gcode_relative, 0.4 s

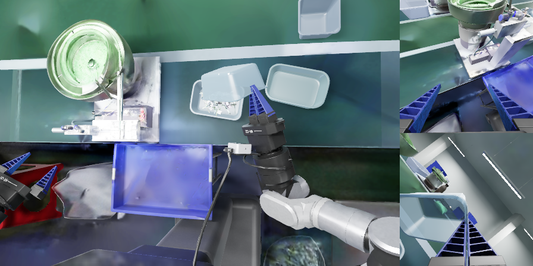R 432 -206 244, 90 34 26, 0 -60 80, 5. L 235 419 199, 75 -30 -59, -36 -93 2, 103. Camera 304 -203 853, 4 20 -98, 2 -98 -20

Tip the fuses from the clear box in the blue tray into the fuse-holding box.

T1 G91 G1 X19.3 Y-24.8 Z21.8 A0.7 B11.3 C-8.3 S0.0
